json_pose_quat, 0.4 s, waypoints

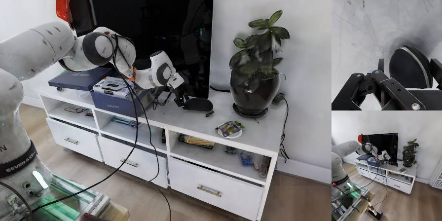R 807 -156 40, 28 -31 -91, 95 21 22, 69. Camera -187 -624 700, 72 44 -54, 48 -87 -7
{"arm": {"position": [0.807, -0.156, 0.040], "rotation": [0.212, 0.629, 0.747, -0.031], "gripper": 0.069}}

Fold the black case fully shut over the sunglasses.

{"arm": {"position": [0.805, -0.154, 0.036], "rotation": [0.217, 0.624, 0.750, -0.031], "gripper": 0.018}}
